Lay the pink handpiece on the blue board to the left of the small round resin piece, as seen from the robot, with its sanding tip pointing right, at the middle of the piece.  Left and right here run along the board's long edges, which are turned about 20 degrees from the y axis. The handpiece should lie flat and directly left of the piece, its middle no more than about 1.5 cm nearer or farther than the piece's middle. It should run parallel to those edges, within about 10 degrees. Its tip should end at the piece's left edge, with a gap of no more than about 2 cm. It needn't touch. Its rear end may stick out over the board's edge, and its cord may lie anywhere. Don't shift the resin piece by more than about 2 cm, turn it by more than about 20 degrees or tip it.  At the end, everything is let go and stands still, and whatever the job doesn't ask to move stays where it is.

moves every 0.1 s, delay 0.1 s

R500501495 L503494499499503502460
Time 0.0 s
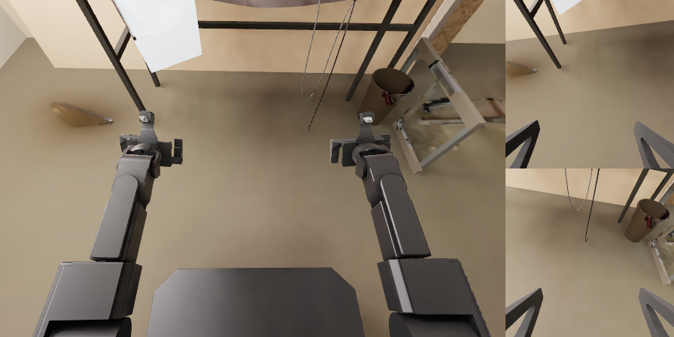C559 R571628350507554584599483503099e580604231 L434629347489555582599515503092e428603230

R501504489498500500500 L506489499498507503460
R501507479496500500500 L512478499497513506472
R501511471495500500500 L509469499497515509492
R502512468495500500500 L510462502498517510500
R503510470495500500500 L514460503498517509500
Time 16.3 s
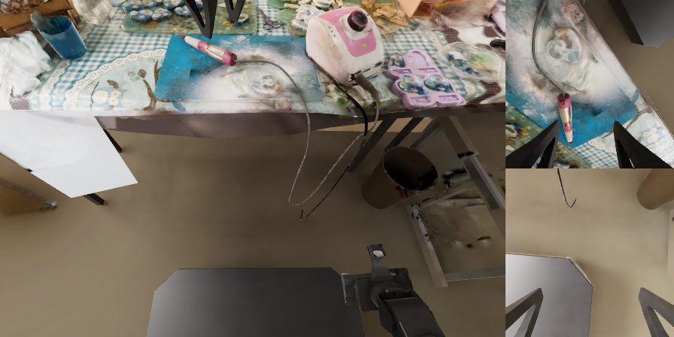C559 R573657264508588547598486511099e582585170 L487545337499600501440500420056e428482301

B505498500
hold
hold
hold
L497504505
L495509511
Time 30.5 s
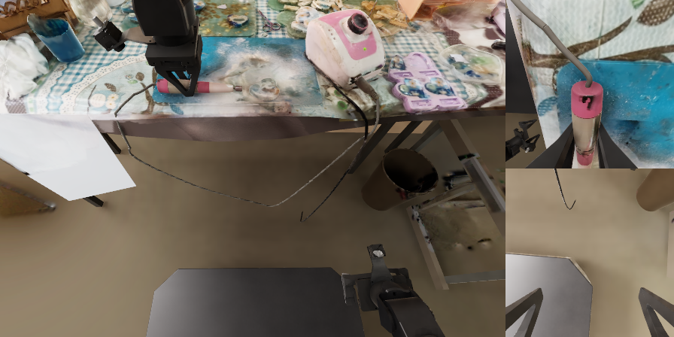C559 R573657264508588547598486511099e582585170 L471570330500600501493499600021e409489296

L503502498
L503502498
L503502498
L503502498
L502501499
L502501499
L502501499
hold
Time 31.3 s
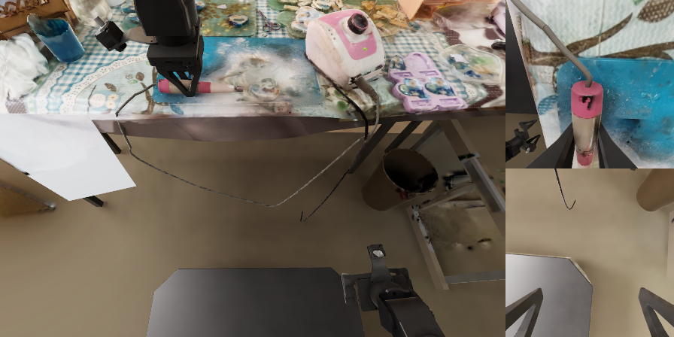C559 R573657264508588547598486511099e582585170 L471570330500600501494499600021e409489296

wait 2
L500499499500500500529
L500498499500500500529
L500491499500500500525
L499484499499500500507
L499467501
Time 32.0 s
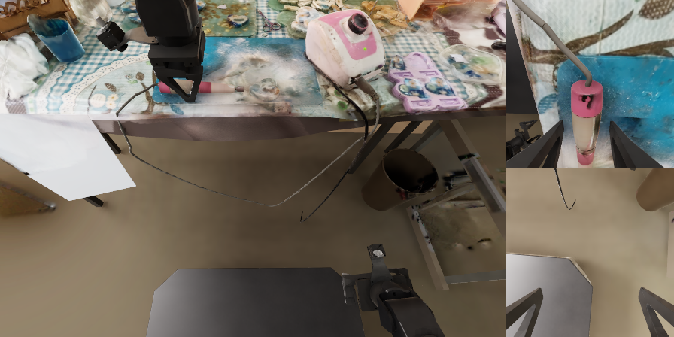C559 R573657264508588547598486511099e582585170 L471570329500600498495502600048e409488296

L499451505
L499438510505499499500
L500435509505499498500
L499456508504499498500e502468485
L498476510505498499500e502478490
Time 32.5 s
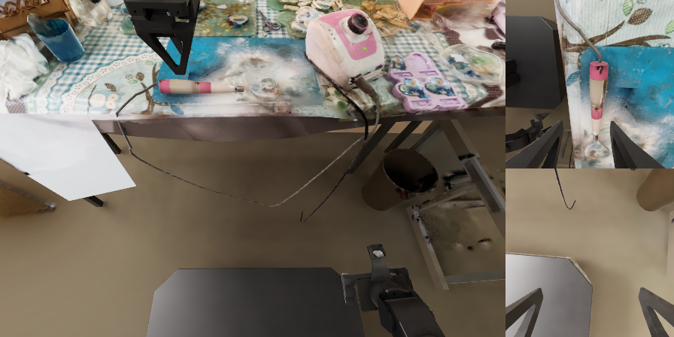C559 R573657264508588547598486511099e582585170 L472550328500600498497502600049e410479292

L495489507503497501500
L497491505
L497491505
L497491505
L497492504
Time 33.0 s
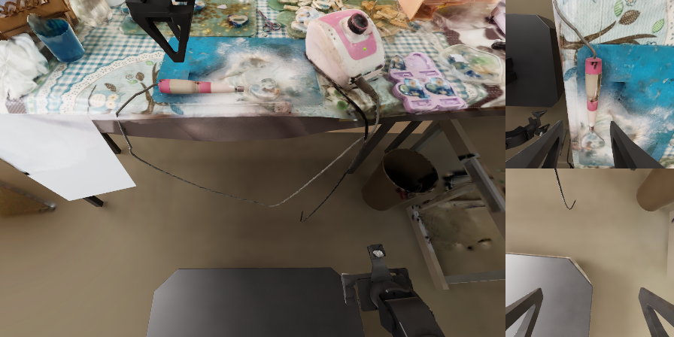C559 R573657264508588547598486511099e582585170 L472549329500600499496501600049e410476291

L498493503
L498496502
L499498501
L499498501
L499498500
hold
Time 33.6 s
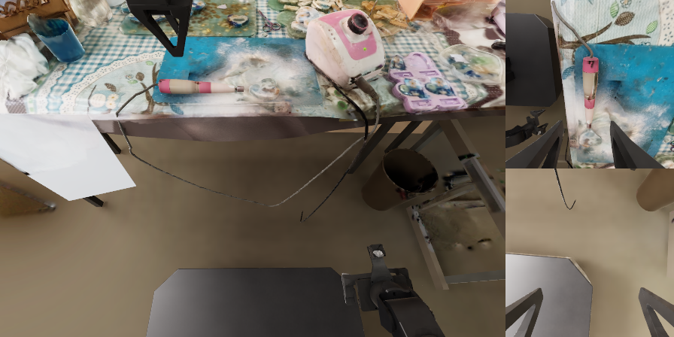C559 R573657264508588547598486511099e582585170 L472547330500600500495500600049e410475290

hold
hold
hold
hold
hold
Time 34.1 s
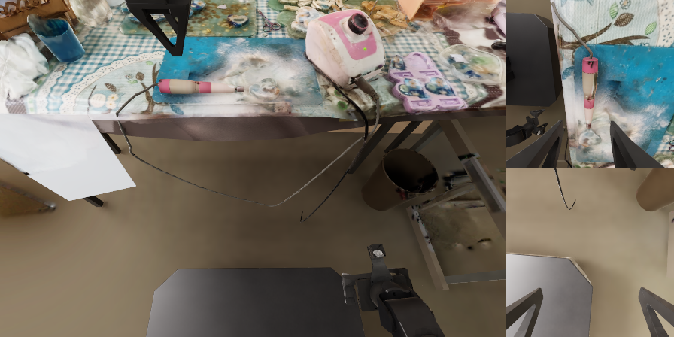C559 R573657264508588547598486511099e582585170 L472547330500600500495500600049e410475290

hold
hold
hold
hold
hold
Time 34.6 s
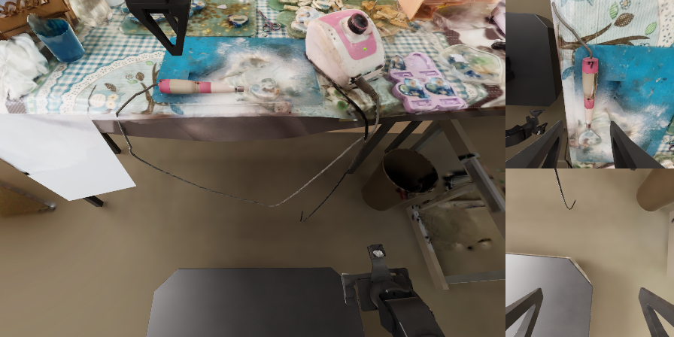C559 R573657264508588547598486511099e582585170 L472547330500600500495500600049e410475290

hold
hold
hold
hold
hold
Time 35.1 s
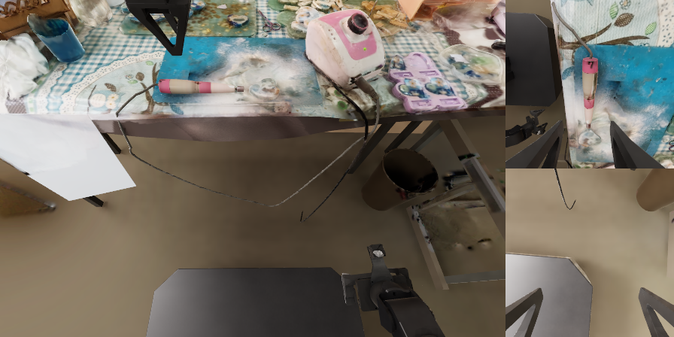C559 R573657264508588547598486511099e582585170 L472547330500600500495500600049e410475290

done
